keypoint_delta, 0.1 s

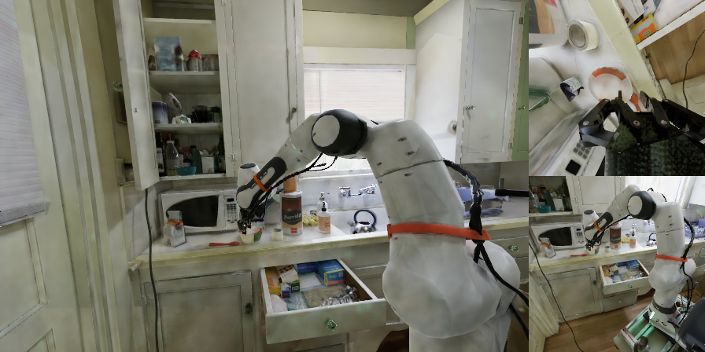R -102 349 882, -10 93 35, -43 28 -86, 45. Camera 440, 0 10 100, 100 4 0

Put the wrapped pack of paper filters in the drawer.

R495528514498501496502498504
